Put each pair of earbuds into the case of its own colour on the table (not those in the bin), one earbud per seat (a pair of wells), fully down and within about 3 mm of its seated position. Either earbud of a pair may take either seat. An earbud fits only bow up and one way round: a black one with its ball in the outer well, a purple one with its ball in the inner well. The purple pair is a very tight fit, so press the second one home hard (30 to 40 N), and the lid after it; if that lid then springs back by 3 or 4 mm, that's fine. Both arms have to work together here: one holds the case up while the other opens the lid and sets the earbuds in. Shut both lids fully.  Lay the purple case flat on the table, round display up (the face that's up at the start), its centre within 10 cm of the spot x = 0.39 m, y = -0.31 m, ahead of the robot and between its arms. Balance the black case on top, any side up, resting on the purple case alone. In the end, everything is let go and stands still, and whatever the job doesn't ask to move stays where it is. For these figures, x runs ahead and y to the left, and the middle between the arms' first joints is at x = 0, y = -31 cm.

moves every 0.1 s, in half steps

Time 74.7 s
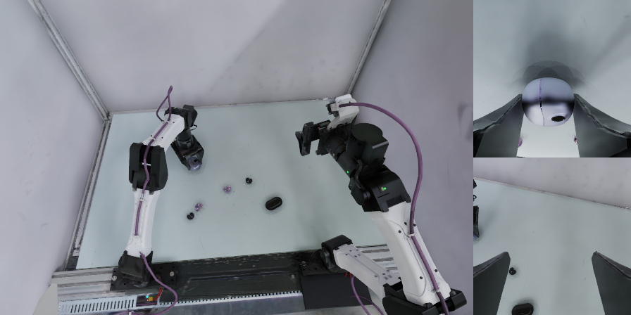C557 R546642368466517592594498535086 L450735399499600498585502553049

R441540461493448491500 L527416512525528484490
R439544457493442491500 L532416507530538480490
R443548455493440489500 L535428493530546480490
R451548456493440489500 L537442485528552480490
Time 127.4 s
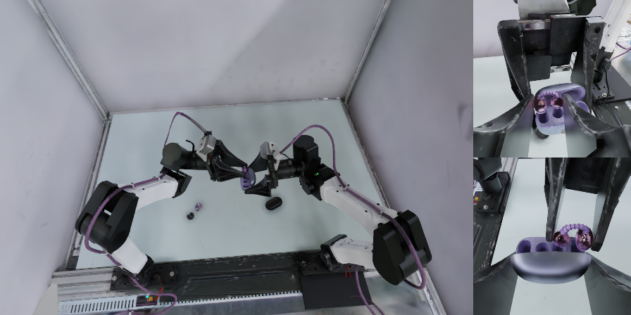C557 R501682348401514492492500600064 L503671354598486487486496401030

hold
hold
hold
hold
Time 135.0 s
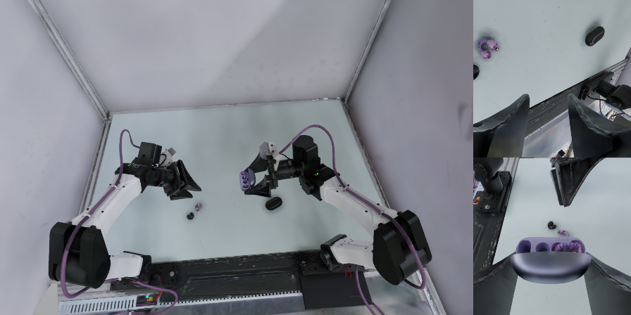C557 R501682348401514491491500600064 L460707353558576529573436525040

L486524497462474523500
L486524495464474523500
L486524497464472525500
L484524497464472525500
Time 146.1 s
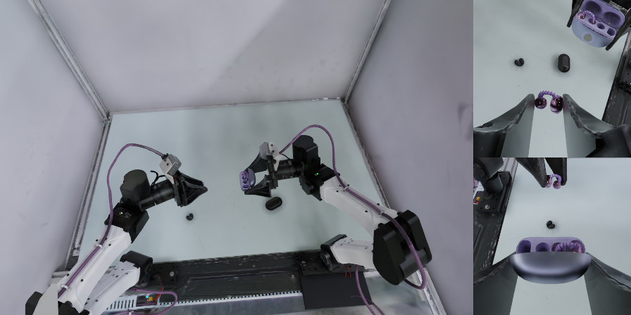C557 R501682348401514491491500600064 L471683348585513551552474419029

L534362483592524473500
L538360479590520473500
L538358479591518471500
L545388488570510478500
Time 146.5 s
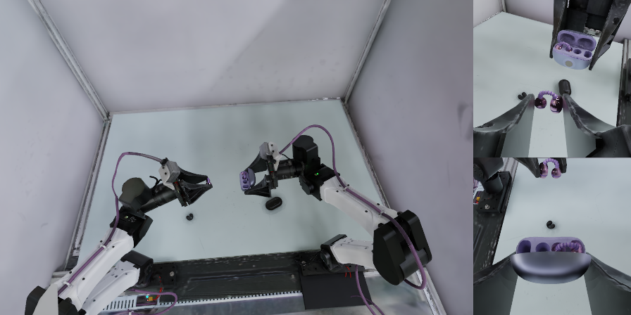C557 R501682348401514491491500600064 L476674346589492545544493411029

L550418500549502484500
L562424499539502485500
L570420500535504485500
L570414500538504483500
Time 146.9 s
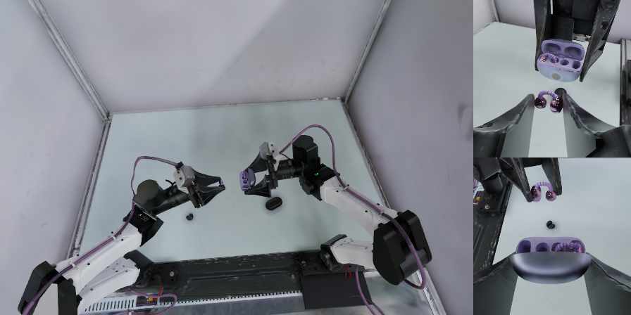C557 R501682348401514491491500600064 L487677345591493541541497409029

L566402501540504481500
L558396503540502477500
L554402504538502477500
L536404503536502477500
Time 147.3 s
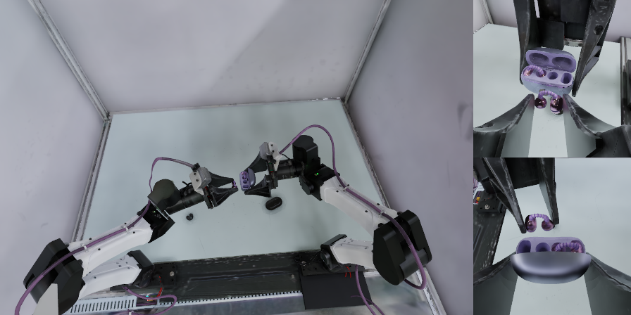C557 R501682348401514491491500600064 L495679345592493539539501408029

L532408503534504477500
L528408500534504475500
L530408498532506475500
L528414496530506476500
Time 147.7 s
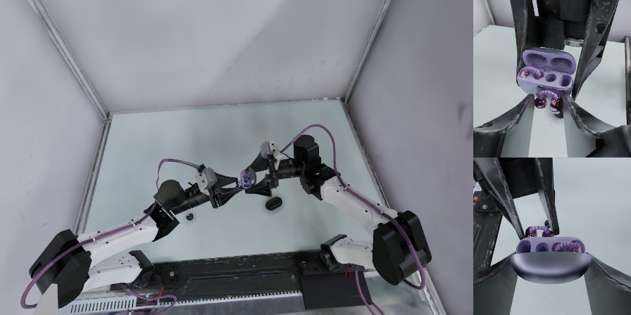C557 R502682349401514493493500600064 L498680347591492540541502409029

R496500496 L525416492528508478500
R495500492 L527422486526510480500
R495500490 L527426484524512482500
R495498488 L532430483524514482500
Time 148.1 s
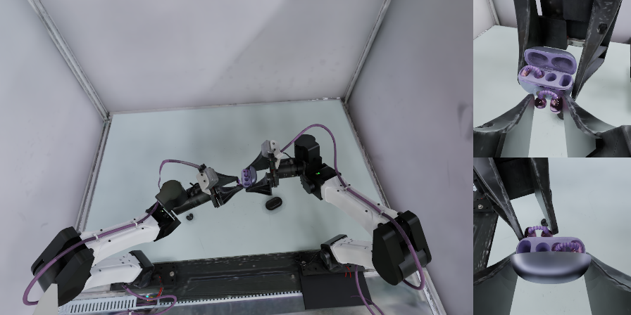C557 R502682350401514495495500600064 L498680348590492543543503410029

R493498485500492502490 L532434481521516484500
R493498483500492502490 L532434481521516484500
R491496481500490502490 L530434478521516484500
R491496481500490502490 L530432478521516484500
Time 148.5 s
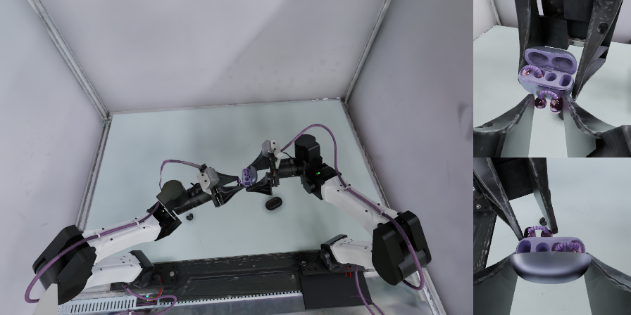C557 R502683351401515496496501600064 L499681348590492543543503410029

R490496481502490502490 L530432476521518484500
R490494479502490502490 L528430476521518484500
R490494479502490502490 L528430476522518482500
R490494479502490502490 L528430476522518482500
R490494479502490502490 L528430476522518482500
R490494479502490504490 L528430476522518482500
R490494479502488504490 L528430476522518482500
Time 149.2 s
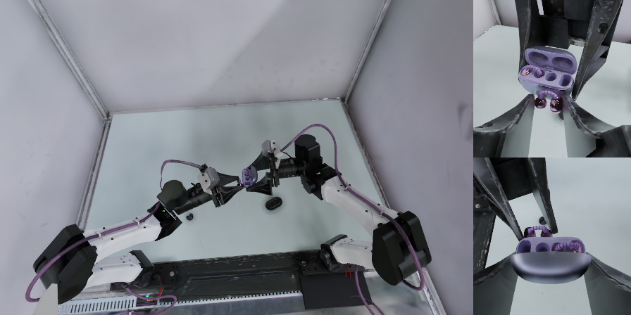C557 R503683351401515497497501600064 L499681349590492543543503410029

R490494479502488504490 L528428476522518482500
R488492479502488504490 L528428474522518482500
R488492479502488504490 L528428474522518482500
R488492479502488504490 L528426474522518482500
R488492479502488504490 L500500500500500500500
R488492479502488504490
R488492477502488504490
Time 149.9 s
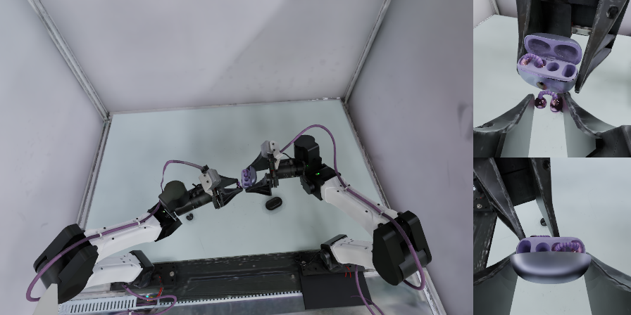C557 R501682350401514494494500600064 L498686348590498544544501410029

R493494485500492502490 L506472498509504493500
L510448499513504487500
R504502502 L510446499515506485500
R504502502 L510446499515504485500
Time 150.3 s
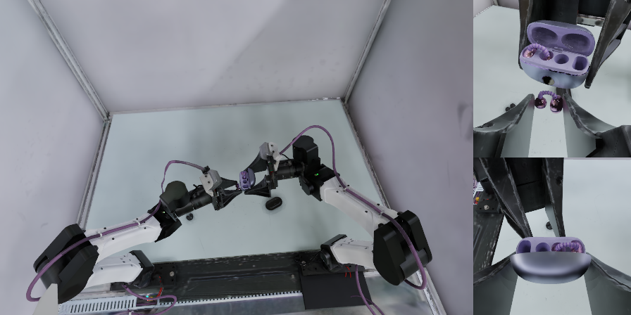C557 R501682348401513491491499600064 L498687348589500545545501411029

R504502504 L510448499515504487500
R504502504 L508456499511504489500
R504502502 L508464499509504491500
R502504502 L508466499509504491500
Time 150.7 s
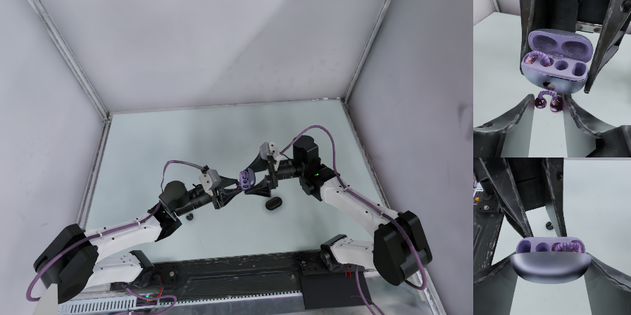C557 R501681348401513491491499600064 L498685349590497544544501410029

R502504502 L506466498509504493500
R500506502 L504470498509502493500
R500508502 L504470498509502493500
R500508502 L504472498507502493500
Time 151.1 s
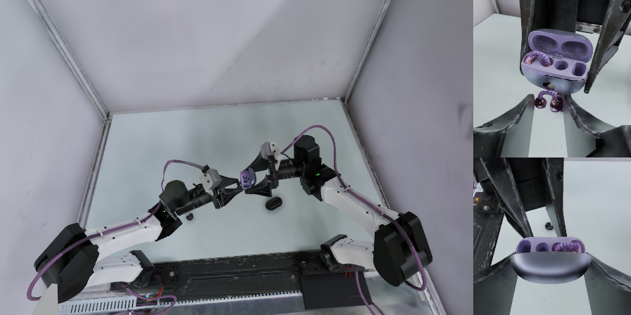C557 R501681348401513491491499600064 L498685349590497544544502410029

R500508502 L504472498507502493500
R500508502 L490470497506502495500
R500508502 L460466493504500496500
R500510502 L431464486500500500500
R500512502 L423468484
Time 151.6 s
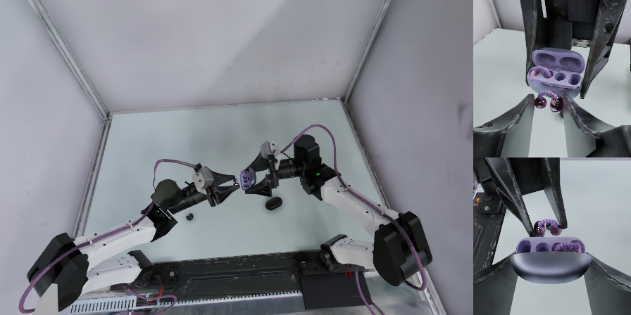C557 R501681348401513491491501600064 L494673347590486542543507410029

R500508502 L443512489487496509500
L476592498468498523500
R498496502 L495636510455498532500
R498494500 L497636516455494530500
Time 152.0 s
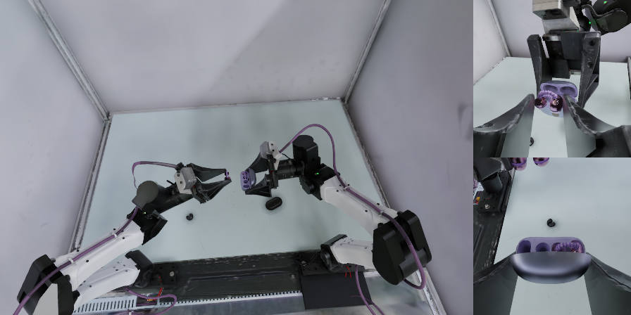C557 R501683348401515492492503600064 L490664344590478538541512409029

R498496500 L493626515458492529500
R498494498 L489614515462492525500
R498494498 L489612513464492525500
R500494500 L491602511468492523500
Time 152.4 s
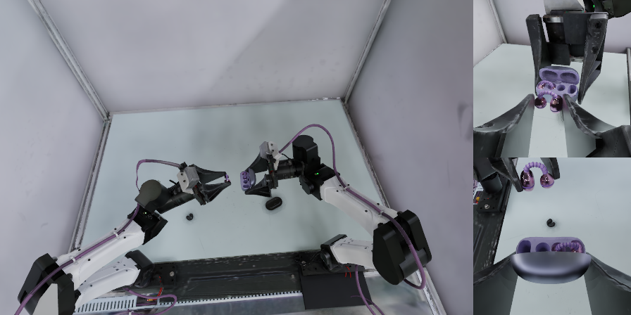C557 R501683348401515492492502600064 L489671345590486540541507409029

R500496500 L495580508474494518500
L496554504481496512500
L498532502489498509500
L498518500494500505500
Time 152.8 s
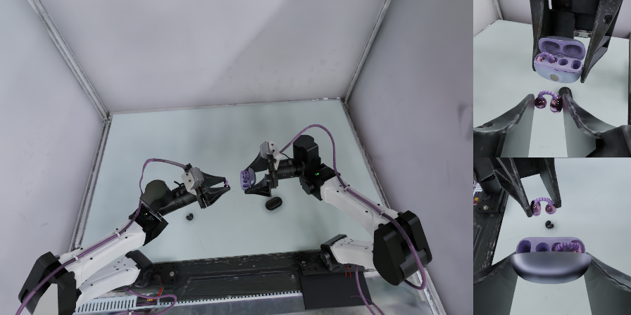C557 R501682349401514492492501600064 L489679346590495543543502410029

L500508498
hold
hold
L500494500
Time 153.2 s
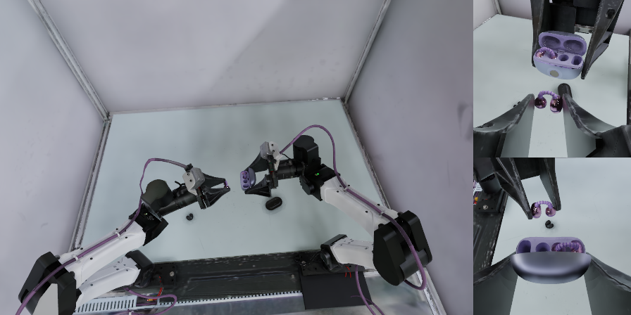C557 R501682348401514492492500600064 L489680346590497543543501410029

L500494500
L500494500
L500496500
L500496500
L502496498
L502496498
L502496498
L502480496506502497500
L502466496508504495500
L504454494513508491500
L509440493519510490500
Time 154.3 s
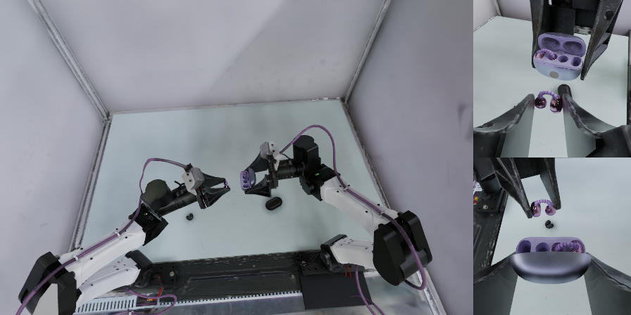C557 R501682348401514492492500600064 L489679346591495542542502409029

L515428493521512488500
L521422494523512486500
L533432495519508490500
L541448495515506491500
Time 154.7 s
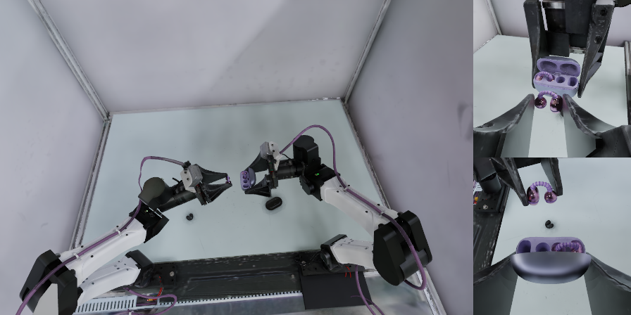C557 R501682348401514492492500600064 L491672346592488538539506408029

L548464496510504495500
L546474502508500495500
L532476507506496497500
L525478510506494495500
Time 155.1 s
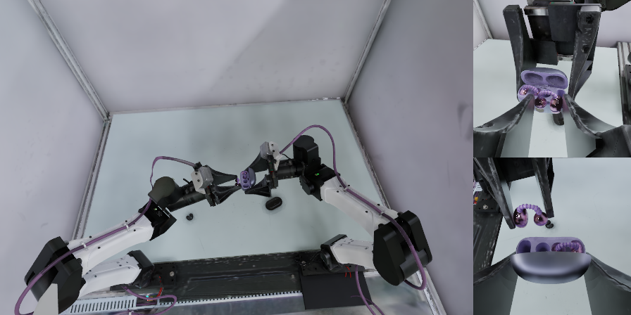C557 R501682348401514492492500600064 L497673344593489535536507407029

L519476510508494495500
L521480510506496495500
L521482508506496495500
L520480506506498495500
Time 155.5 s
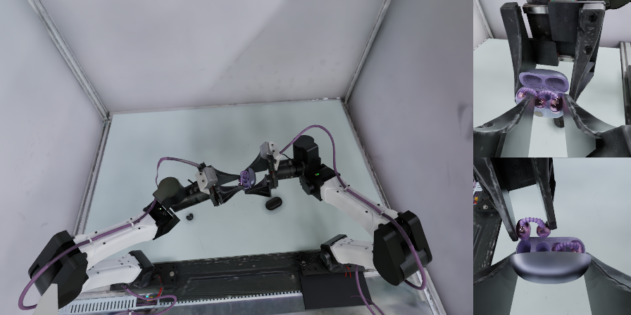C557 R501682348401514492492500600064 L500674345593489535536507407029

L520480506508498495500
L518480505508498495500
L514478505506498495500
L512478503506498495500
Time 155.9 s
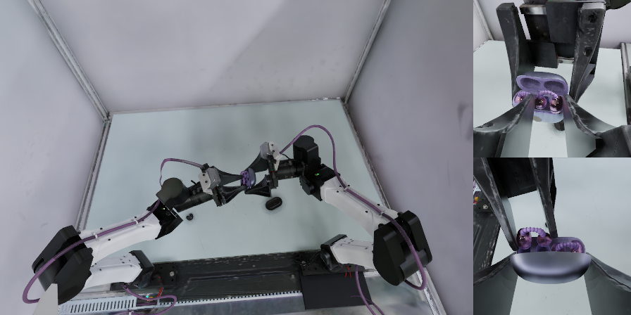C557 R501682348401514492492500600064 L502675346593488535536508407029

L508478503504498494500
L508478503504498496500
L506478502504498496500
L506480500
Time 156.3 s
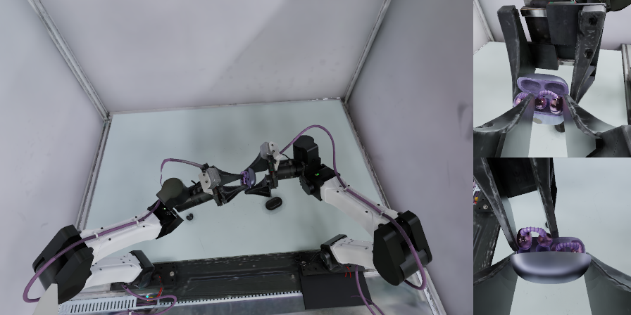C557 R501682348401514492492500600064 L502674346593487536537508407029

L506480500
L504486502
L502492502
hold
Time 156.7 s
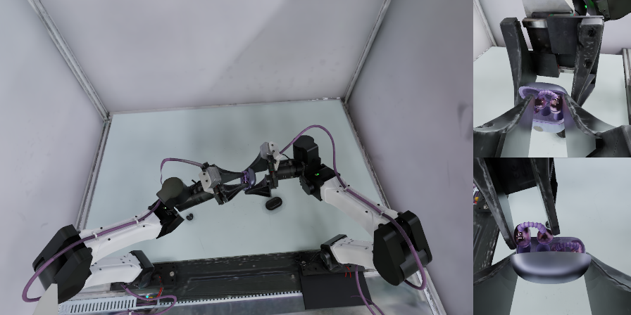C557 R501682348401514492492500600064 L503672346592485536538509408029

hold
hold
hold
L502506498504502498500
L504510496508502499500
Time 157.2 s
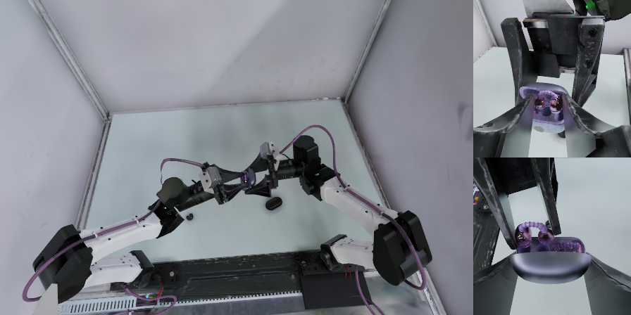C557 R501682348401514492492500600064 L503672346592484536538510408029

L504516496508502499500
L502520494506502498500
L499524492
L497526494
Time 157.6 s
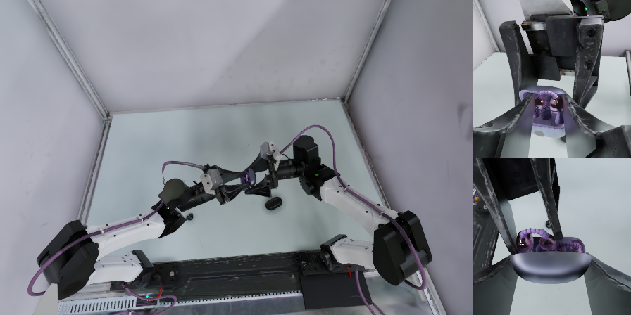C557 R501682348401514492492500600064 L504672346592482535538513408029

L497524494
L495520494
L495520494
L495522494
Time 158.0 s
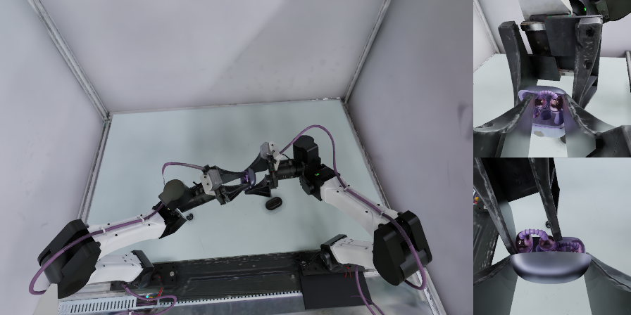C557 R501682348401514492492500600064 L504672346592481535538513408029

L497522494
L496518496
L498510498
hold
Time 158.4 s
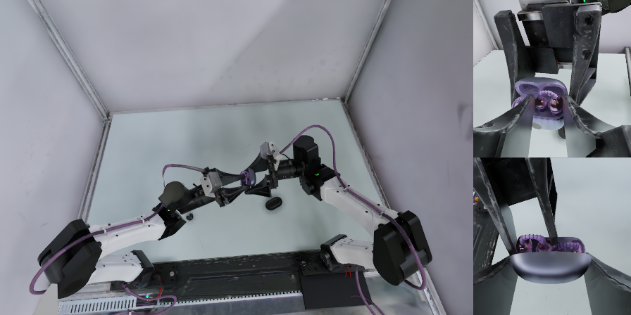C557 R501682348401514492492500600064 L503675346592482535537513408029

hold
hold
hold
L500502498
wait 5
L500502498
hold
hold
hold
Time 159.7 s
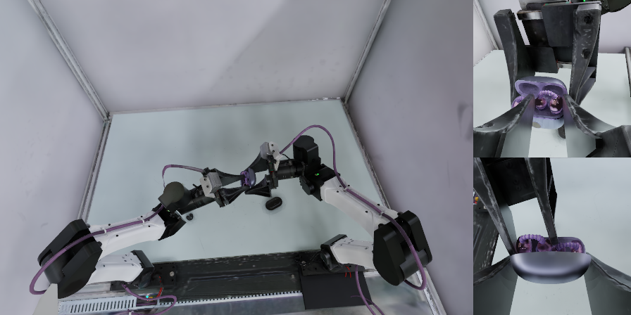C557 R501682348401514492492500600064 L503675345592482535537513408029

hold
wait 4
L500500500500500500514
L500500498500500500507
hold
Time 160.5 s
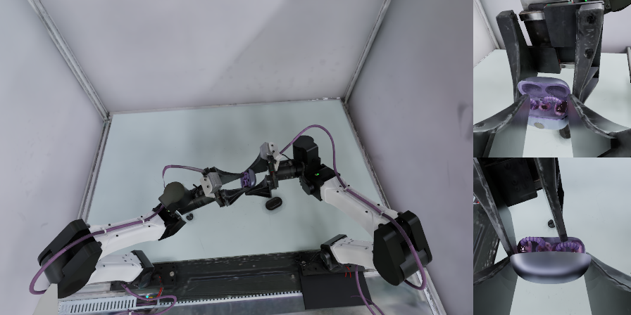C557 R501682348401514491491502600064 L503675346592482536538513408038

R500496504
R500496504
R500496504
R500496504
R500498504
R500498504
R500498504
R498496504
R498496504
R500498504
R500498504
R500496504
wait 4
L486500495500504500500
L473498492498506502500
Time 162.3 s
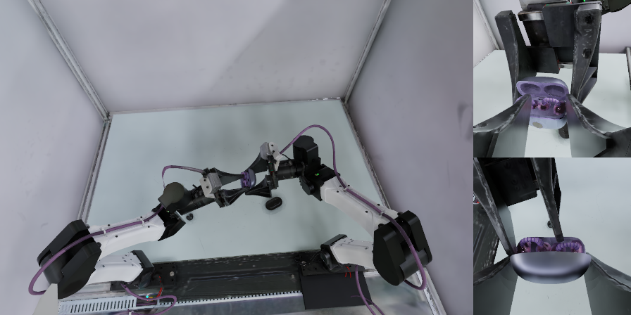C557 R501682348401514492492501600064 L503675345592482535537513408036

L461502487488514501500
L457504490478518502500
R500500496 L462504501464518499500
R500502496 L472510504454520498500
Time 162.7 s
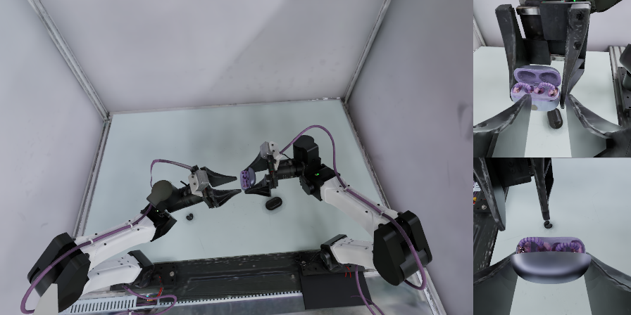C557 R501682349401514493493500600064 L496674343595485529530504405036

R500502496 L479510508446518496500
R500502496 L481502512444516493500
R500502496 L485496517445514491535
R500502496 L488494523445512491535
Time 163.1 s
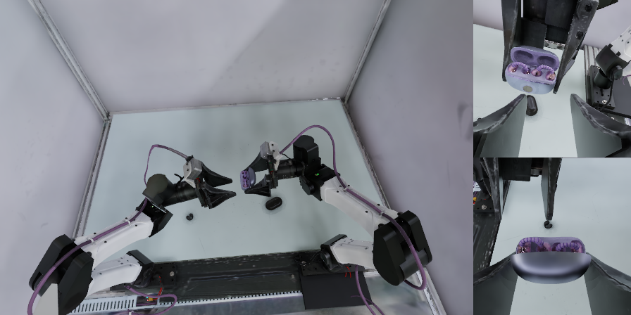C557 R501682349401514493493500600064 L493677343596489524521477405057

R500502496 L490494525445512491525
R500502496 L492494525445510491500
R500502496 L492494527445510491500
L494492528445510491500
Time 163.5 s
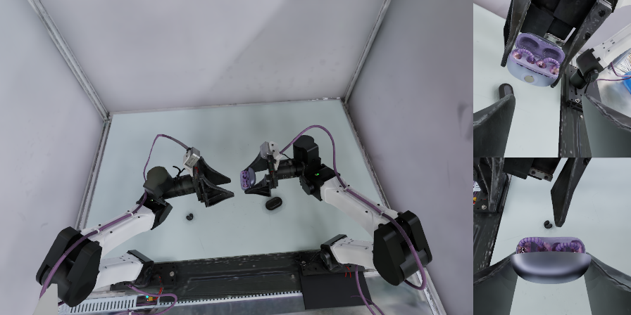C557 R501682349401514493493500600064 L492679344598494521515450415070

L494492530446508494500
L494490530446508494500
L496490530448506494500
L495496532446506494500
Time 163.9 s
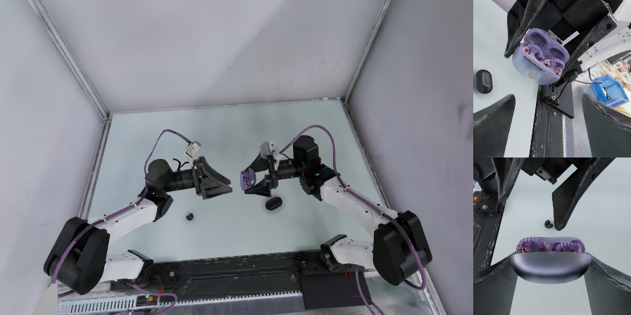C557 R501682349401514493492500600064 L491679346599497517509428431070

L499500534444504493500
L499500534444504493500
L503494534446502494500
L505488537448502494500
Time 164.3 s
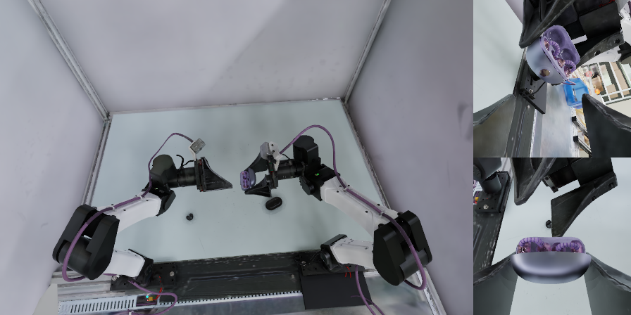C557 R501682348401514492492500600064 L492682348599500514506410456070

L509486537450500494500
L511490537448500494500
L515492535448500496500
L516492531450500496500
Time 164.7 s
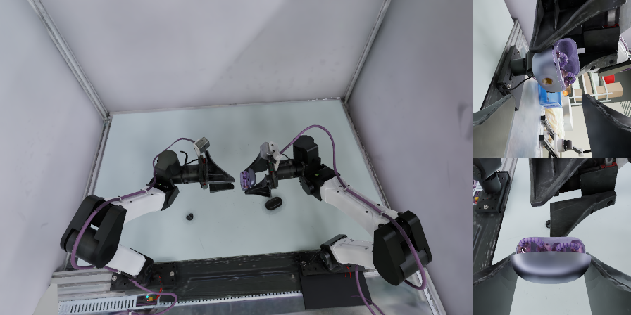C557 R501682348401514492492500600064 L493683350599502511504402482070

L514488529464500495500
L514490525474500496500
L518492522480500496500
L522490522486500497500
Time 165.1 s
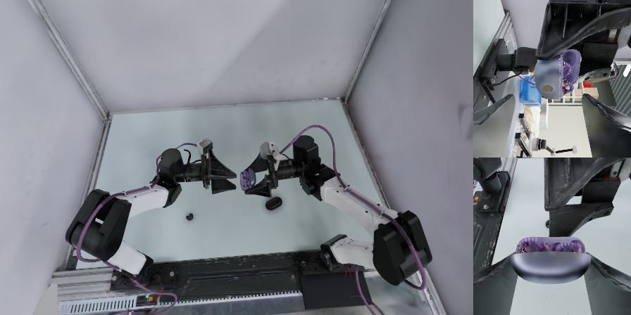C557 R501682348401514492492500600064 L495683351599503510503400499070

L520488522490498497500
L514486525
L508488525
L506490527504494498500
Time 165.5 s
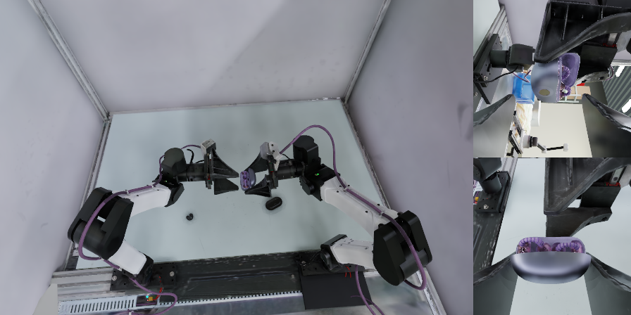C557 R501682348401514492492500600064 L497682351600503508503400504070

L506492527504494498500
L506492525504494498500
L504494522504494498500
L501498514504496498500
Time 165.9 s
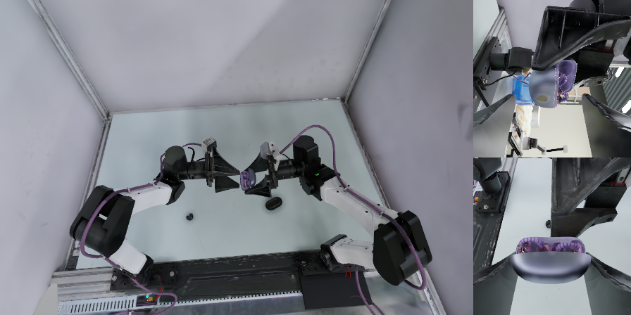C557 R501682348401514492492500600064 L497682353600503509503400504070

L499498510
L500496506
L500496504
L500496502
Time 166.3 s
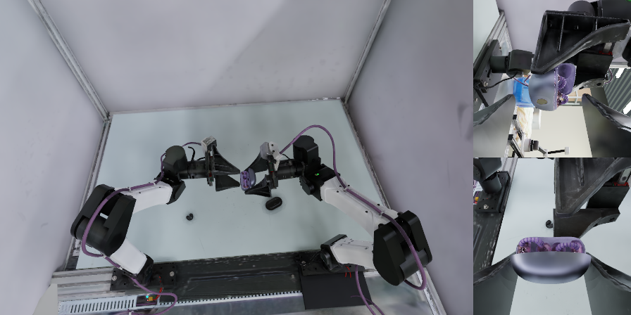C557 R501682348401514492492500600064 L498682353600502509502400503070

hold
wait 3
L499502488
L496502478500498502500
L495504467
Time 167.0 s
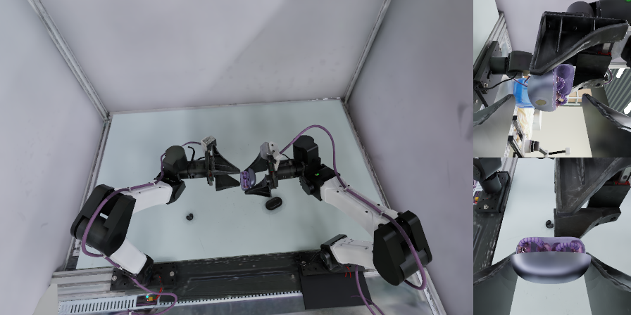C557 R501682348401514492492500600064 L498681353599502510502400502070

L491506457
L492512453
L493520459500498502500
L494520469
